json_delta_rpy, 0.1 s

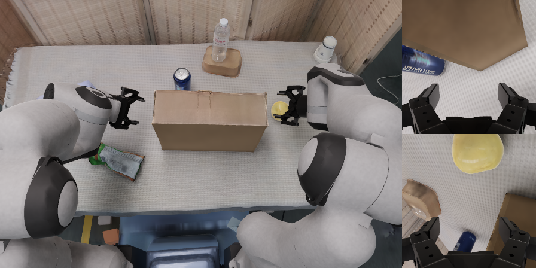R 524 -355 141, 46 52 -72, -88 17 -44, 70. L 497 144 158, 27 -56 -78, -80 32 -50, 70. Camera -17 -47 1121, 40 -2 -92, -2 -100 2

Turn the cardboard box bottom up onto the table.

{"right": {"position": {"x": -5.4, "y": 5.8, "z": -1.4}, "rotation": {"roll": -0.6, "pitch": -3.7, "yaw": 1.2}, "grip": 0.83}, "left": {"position": {"x": -2.0, "y": -4.2, "z": -4.9}, "rotation": {"roll": -1.8, "pitch": -0.7, "yaw": 1.7}}}
